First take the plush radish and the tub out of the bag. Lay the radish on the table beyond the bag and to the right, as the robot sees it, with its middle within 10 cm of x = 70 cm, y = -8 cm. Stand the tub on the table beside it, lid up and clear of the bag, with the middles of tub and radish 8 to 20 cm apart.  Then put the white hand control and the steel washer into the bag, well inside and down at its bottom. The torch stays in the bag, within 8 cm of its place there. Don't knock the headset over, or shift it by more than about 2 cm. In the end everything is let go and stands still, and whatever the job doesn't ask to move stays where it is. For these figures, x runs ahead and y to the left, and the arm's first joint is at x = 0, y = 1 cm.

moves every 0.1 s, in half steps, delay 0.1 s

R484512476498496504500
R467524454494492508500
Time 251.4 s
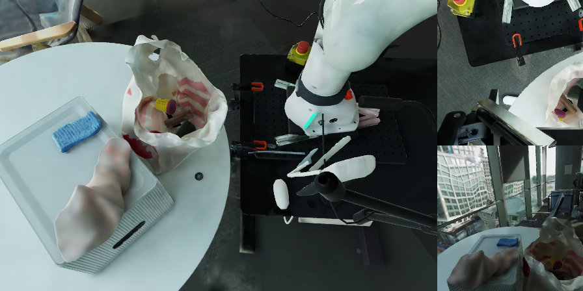C563 R510606398519598496473502404088e611531362

R466524451494492508500
R459530442494490510500
R453532435493490512500
R444538425492490514500
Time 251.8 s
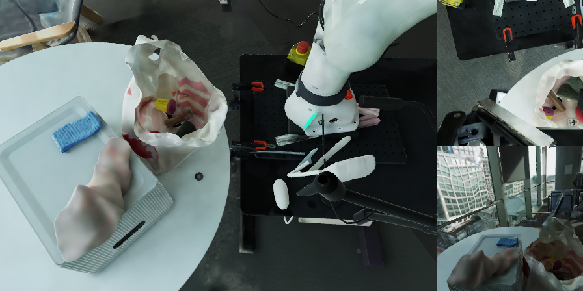C563 R506610391515599495478498403088e611531364

R454532438493492512500
R454534438494494510500
R451534435493494512500
R444536425490492513500
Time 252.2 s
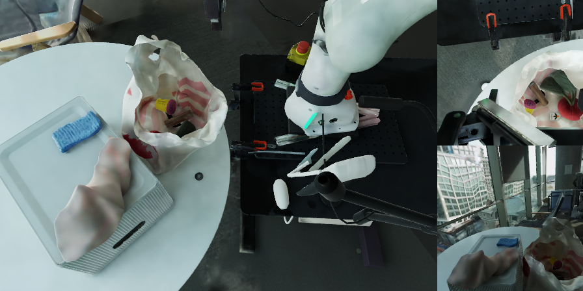C563 R500614382510599492484494402088e610531366

R454530438494494510500
R455534436494494510500
R451538435491492511500
R446542426490490513500
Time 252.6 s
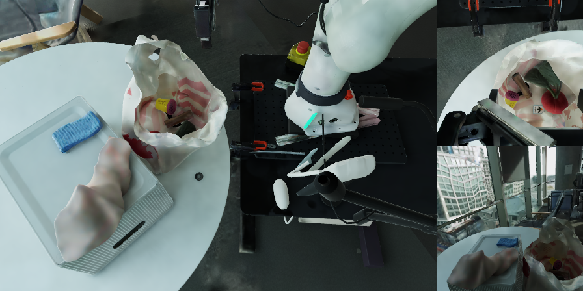C563 R493619373504599489489490401088e608529368

R455536441492492510500
R454542442492490510500
R453548442491490511500
R448558438490488513500
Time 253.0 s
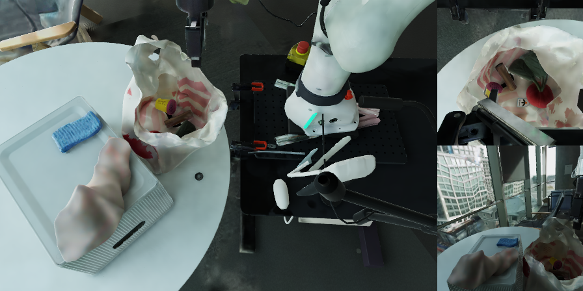C563 R487624364499599485494485401088e604527371

R458550448491490511500
R460556451494490508500
R457562452494490508500
R452570448494490508500
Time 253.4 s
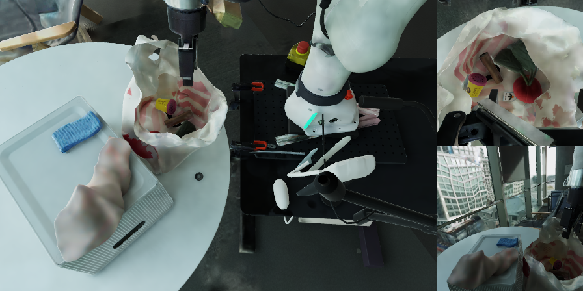C563 R481632357494598482500482402088e596524373

R461560458496492505500
R461568463496494505500
R458574465496494505500
R456580465495494507500
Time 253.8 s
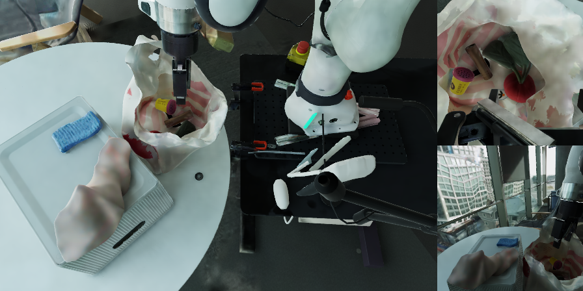C563 R476641351492598480504480402088e586521373

R465572470497494503500
R469568476497494503500
R470558483497496503500
R469548485496496505500
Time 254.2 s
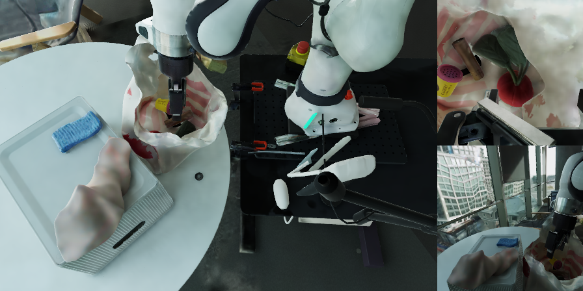C563 R472651346490597478506479402088e573519372

R469542487497496503500
R471534490
R473528491
R475524492498498504500
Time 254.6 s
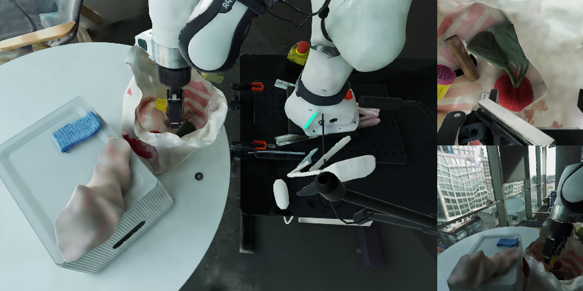C563 R470657345490597477508478403088e565519371

R475522492
R477520493
R479520494
R480516496
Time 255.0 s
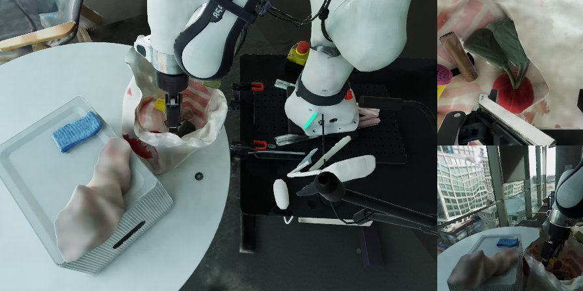C563 R469660344490597477508478403088e560519369

R482510497
R483506499
R485502500
R486500498
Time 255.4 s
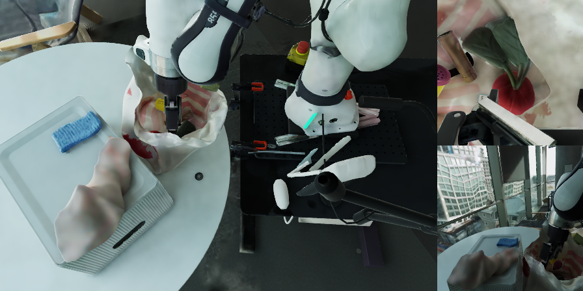C563 R468662343490597477508478403088e558519369

R487500499
R489502500
R492502499
R496502500
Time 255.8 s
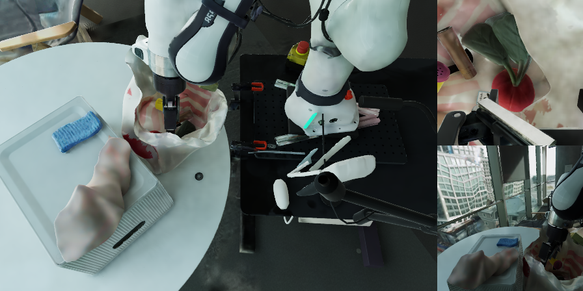C563 R467662343489597476509477403088e557519369

hold
hold
hold
hold
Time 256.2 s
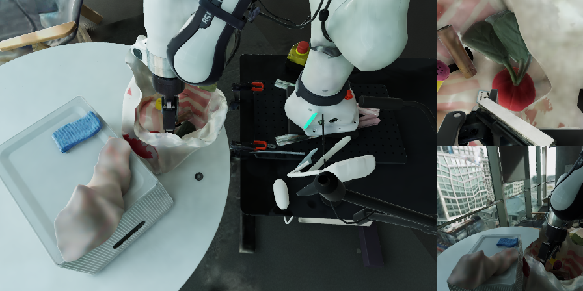C563 R466662343489597477509478403088e556519368

hold
R488512502501482503500
R475524503503466503500
R462536504505454504500
R455546503506450502500
R452552502508448501500
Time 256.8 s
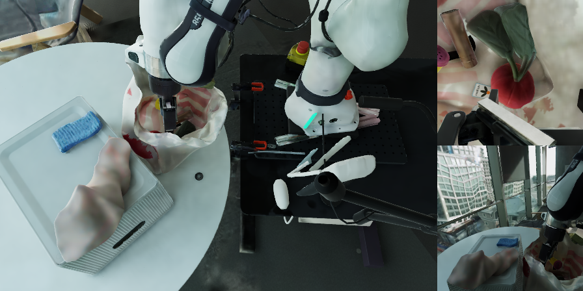C563 R463664344489597476525480405088e552520367

R452554500506446500500
R458556498506444500500
R462556497506444500500
R466564495505456498500
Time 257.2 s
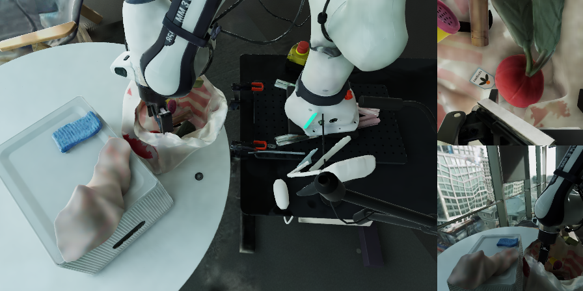C563 R457671344493597479550485415088e540524364

R471568492502468496500
R475562492502480496500
R482558491499488497500
R485548489498494499500
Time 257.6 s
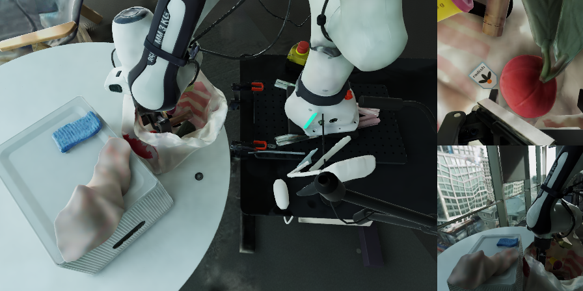C563 R454680344497598480564487424088e530528361

R489540489
R490532492
R492526493
R492522493
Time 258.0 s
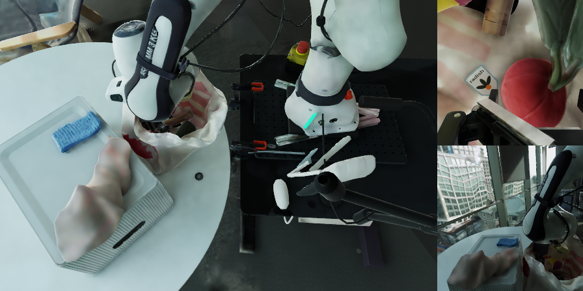C563 R453686343498598480565486425088e524532359

R494518493
R494518493
R494516493
R493512495
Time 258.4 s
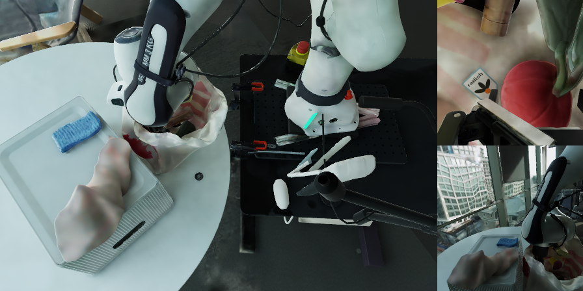C563 R452689342498598480565486425088e522534358

R495506496
R495502496
R495498496
R497498497
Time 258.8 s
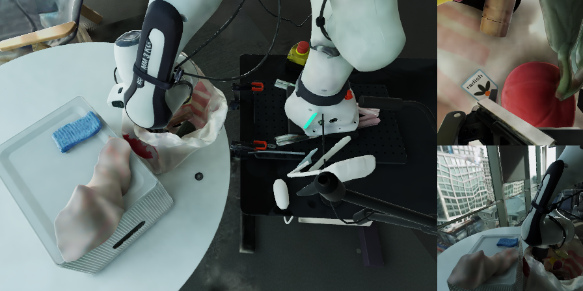C563 R452691342498598480565486425088e520535358

R497498497
hold
hold
R498498499500500500460
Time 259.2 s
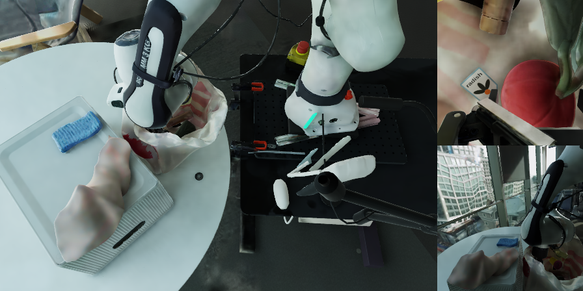C563 R452690341497598479565486425088e520535359

R500500500500500500460
R501500498500500500460
R503500499500500500460
R503500499501500498460
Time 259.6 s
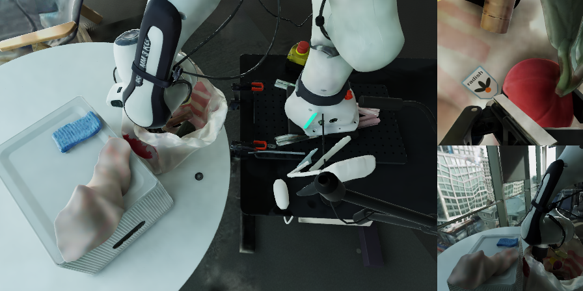C563 R451690341497598479565486425067e520535359

R504500500501500498460
R504500500501500498460
hold
hold
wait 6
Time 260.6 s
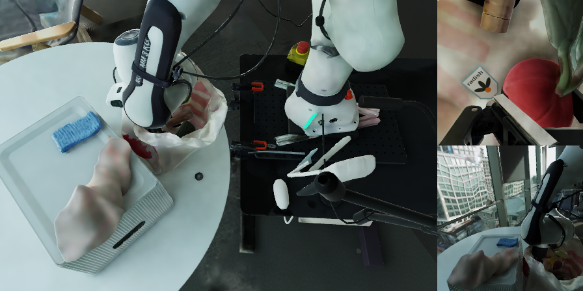C563 R451690341497598479565486425067e520535359

hold
hold
hold
hold
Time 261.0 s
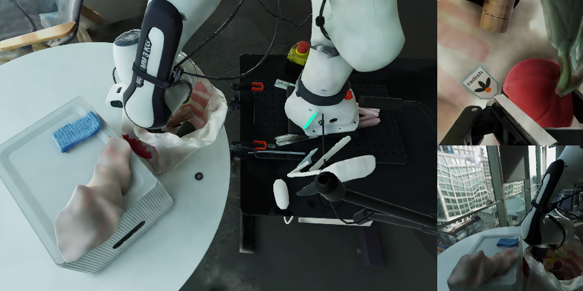C563 R451690341497598480565486425067e520535359

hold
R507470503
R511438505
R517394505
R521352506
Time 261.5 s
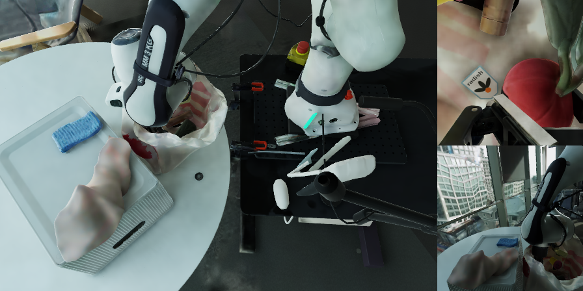C563 R452688342499598480565485425066e523533359

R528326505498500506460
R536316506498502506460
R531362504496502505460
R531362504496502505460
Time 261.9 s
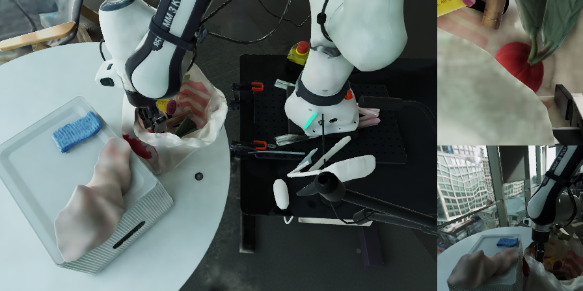C563 R454668343500598481565485426042e538524364

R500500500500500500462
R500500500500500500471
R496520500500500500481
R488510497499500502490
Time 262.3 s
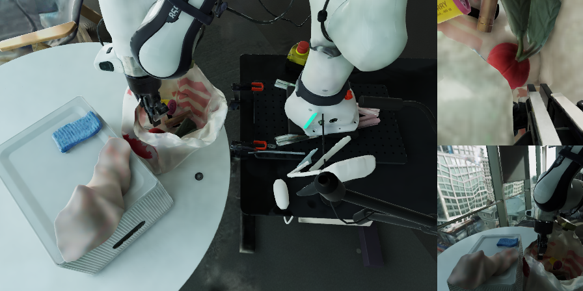C563 R458661343501598480565484425006e547521367

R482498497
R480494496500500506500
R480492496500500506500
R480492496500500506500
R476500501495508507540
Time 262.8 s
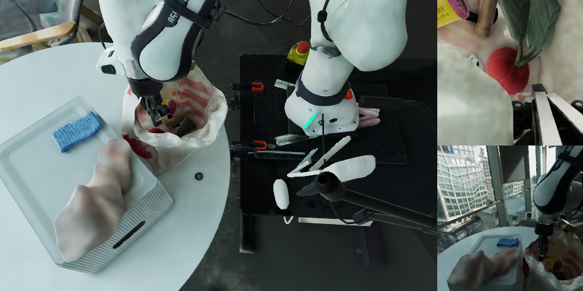C563 R458662344502598480564484425000e546521367

R476508505493516506540
R480518511490522504540
R482528517490524503540
R483532519490524503540
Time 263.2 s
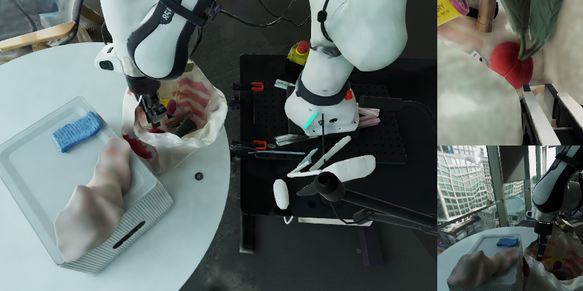C563 R456662344499597477559482421026e545522366

R485534522490524503540
R485534522490526504540
R485532522490526504540
R485532520490526504532
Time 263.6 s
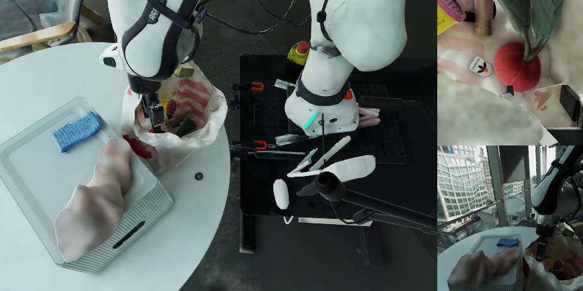C563 R454666346495596473547478415061e542523366

R488534519490526503524
R487544512492520503515
R486554507495514502506
R484570496498506504500
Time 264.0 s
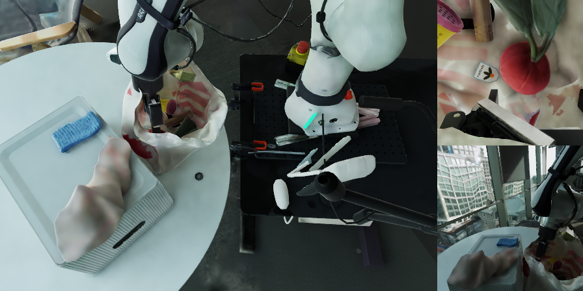C563 R453670348491594468536474411089e538524365

R481578488
R481578483
R483560489
R483550493
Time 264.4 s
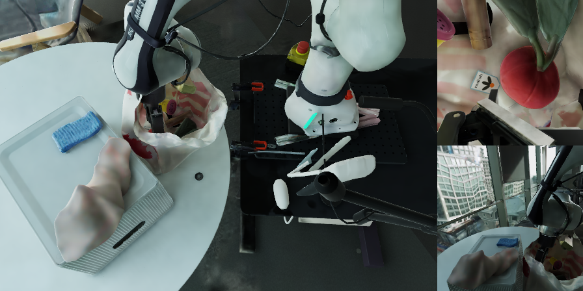C563 R452679345491594468535473410089e530528362

R483542495
R484536496
R486534497
R488532497
